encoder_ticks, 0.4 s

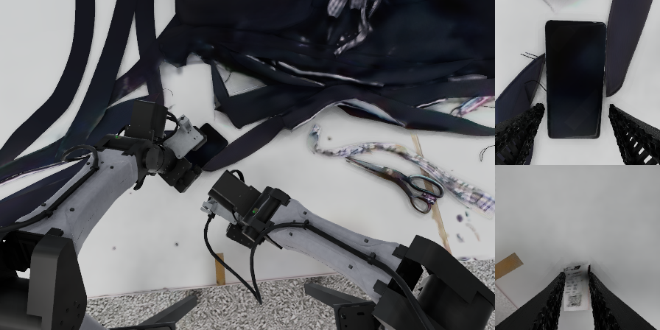R joints 49 108 65 -36 -6 -11, 230 8 16, 5 19 -98, 86 -50 -5, 35. L joints -15 112 71 -33 11 32, 386 139 25, 20 -25 -95, -76 -65 1, 94. Camera 146 9 750, 29 -3 -96, -9 -100 1
2602,3280,2787,1635,1984,1922,35,1881,3325,2855,1675,2169,2416,94

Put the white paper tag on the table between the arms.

2611,3279,2782,1681,2008,1926,32,1882,3336,2842,1705,2170,2418,94
